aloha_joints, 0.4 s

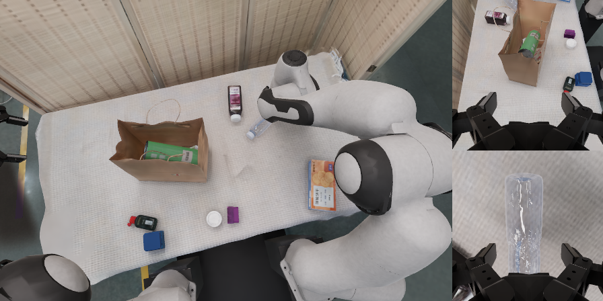R joints -22 24 18 -122 -13 144 17, 575 -280 84, 0 -1 -100, -82 -57 0, 85. L joints 5 4 33 -95 -29 76 82, 462 444 441, 0 -57 -82, -100 0 0, 85. Camera 153 12 1008, 30 -7 -95, -21 -98 0
[0.087, 0.065, 0.584, -1.651, -0.512, 1.326, 1.431, 1.00, -0.375, 0.411, 0.320, -2.125, -0.229, 2.509, 0.292, 1.00]

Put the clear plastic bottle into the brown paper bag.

[0.087, 0.065, 0.584, -1.651, -0.512, 1.326, 1.431, 1.00, -0.336, 0.538, 0.274, -2.091, -0.277, 2.594, 0.343, 1.00]
